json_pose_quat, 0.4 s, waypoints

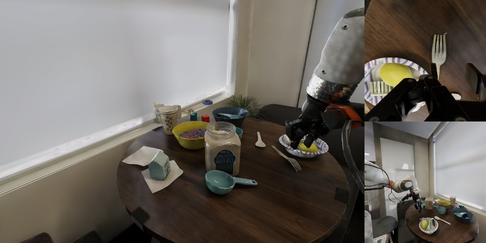R 404 52 94, 22 -15 -96, 60 80 1, 42. Camera 293 622 393, 68 -62 -38, -70 -71 -8
{"arm": {"position": [0.404, 0.052, 0.094], "rotation": [0.129, 0.316, 0.939, -0.038], "gripper": 0.042}}

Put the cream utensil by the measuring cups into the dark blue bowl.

{"arm": {"position": [0.417, 0.034, 0.016], "rotation": [0.133, 0.327, 0.934, -0.048]}}
